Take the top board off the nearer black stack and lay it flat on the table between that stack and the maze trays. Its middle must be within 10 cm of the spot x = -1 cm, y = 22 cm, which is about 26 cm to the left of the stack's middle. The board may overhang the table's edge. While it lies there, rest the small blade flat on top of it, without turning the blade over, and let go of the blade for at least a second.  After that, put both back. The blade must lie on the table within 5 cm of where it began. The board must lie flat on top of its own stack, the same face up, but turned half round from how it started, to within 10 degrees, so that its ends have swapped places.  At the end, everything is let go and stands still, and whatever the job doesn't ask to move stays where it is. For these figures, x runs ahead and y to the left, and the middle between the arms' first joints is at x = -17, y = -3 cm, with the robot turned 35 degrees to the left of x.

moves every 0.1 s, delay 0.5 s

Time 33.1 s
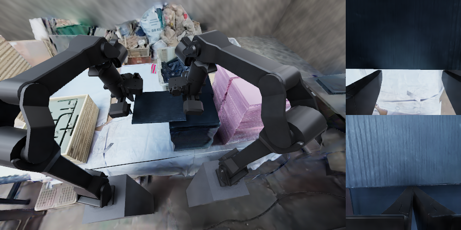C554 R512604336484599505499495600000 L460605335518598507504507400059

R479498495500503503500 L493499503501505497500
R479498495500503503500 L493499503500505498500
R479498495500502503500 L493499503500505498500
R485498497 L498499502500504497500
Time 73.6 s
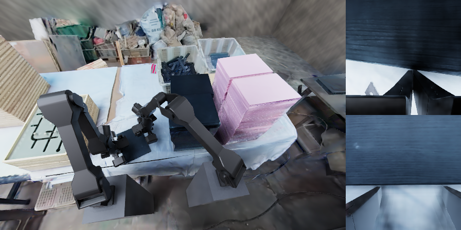C554 R457691344479597488453501588060 L423690324495593535545533417000

R491483496 L505488503501502497500
R491490496499499503500 L505494504501502498500
R491495495 L506498504
R491495496500499503500 L506498504502502498500
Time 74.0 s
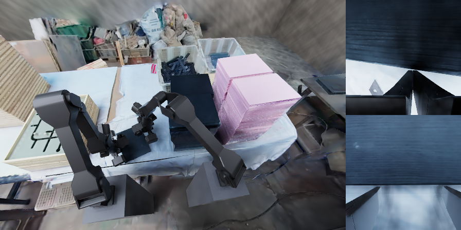C554 R457688344479597488453501588060 L423687324495594535545533417000

R491495495500498503500 L505499503501502498500
R491495496499498503500 L505499503501502498500
R491496496 L505499505502501498500
R490495497 L505499504502501498500
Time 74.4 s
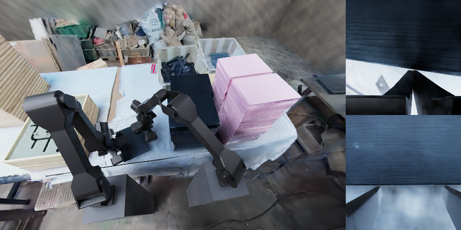C554 R458684344479597487453501588060 L423683324495594535546533417000

R491496496 L506499504501502498500
R491496496 L506499504501502498500
R491496495 L505499504501502498500
R491496495 L505498504502502498500
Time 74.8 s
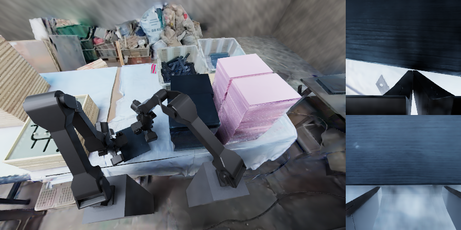C554 R457684344479597487453501588060 L423683324495594535546533417000

R492496496 L505498504502502498500
R491496496 L505499503501502498500
R491495496 L505498505502502498500
R491496496 L506499504502501497500
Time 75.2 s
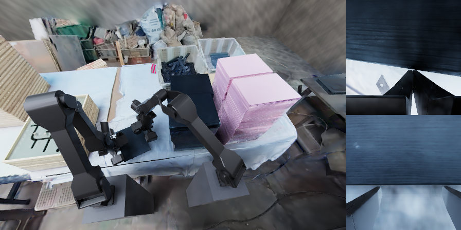C554 R457684344479597487453501588060 L423683324495594535546533417000

R491495496 L505499504501501498500
R491495496 L506499504501502498500
R491496496 L506499504501502498500
R491495496 L505498504502502498500
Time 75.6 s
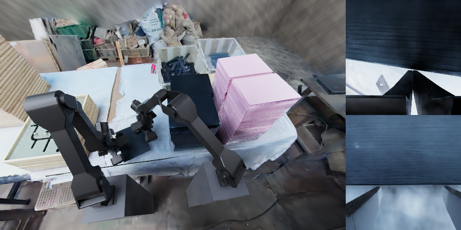C554 R457684344479597487453501588060 L423683324495594535546533417000

R491495497 L505498504502502498500
R491489495500501503500 L505493504501504498500
R492484494500503503500 L504487507502506498500
R493481493500504503500 L504485507502507498500
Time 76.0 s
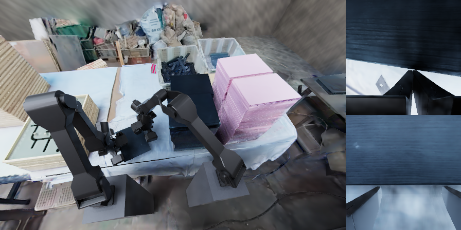C554 R458684344479597487453502588060 L423683324495594534546533417000

R493481493499503503500 L504485507501507498500
R492481493499503502500 L504484507501506498500
R492480493500503503500 L504484506501507498500
R492480493500504503500 L504485507502507498500
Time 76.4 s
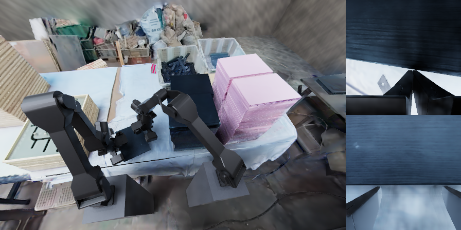C554 R458683343479597488454501589060 L423682324496594535545533417000

R493481493499504503500 L505485507502507498500
R492486494500501503500 L505490505501505498500
R491486494500501503500 L505490504501505497500
R492484494500502503500 L505487505501506497500
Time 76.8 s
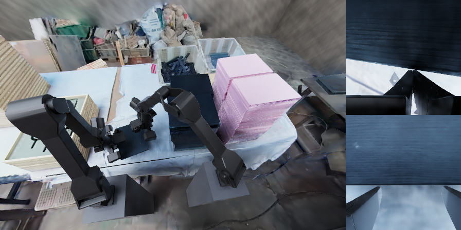C554 R458677342479597489460502592060 L422676326498594535539533414000

R491480494500504504500 L505484506501506498500
R493481493499504503500 L506485506501507498500
R492480493500504503500 L506485506501507498500
R492480493500503503500 L505485505501507498500
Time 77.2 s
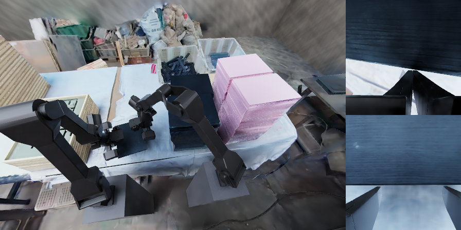C554 R458672341478597491466501594060 L421671327501594535534533412000

R492480494500503503500 L505484505501507498500
R492480495500503503500 L506485505501507498500
R492486495500502503500 L506490504501505498500
R492485495500502504500 L507491504501505497500
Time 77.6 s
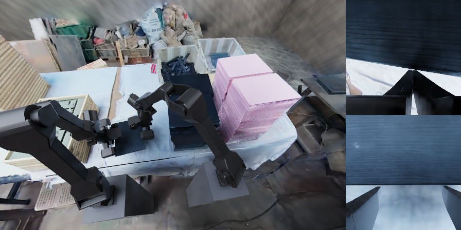C554 R459667340478597492472501596060 L421666328502594535529533410000

R492483494500503503500 L507488504501506497500
R492480494500503503500 L506484505501507498500
R491479494500503503500 L506484504501507498500
R492480494500503503500 L507485504501507498500
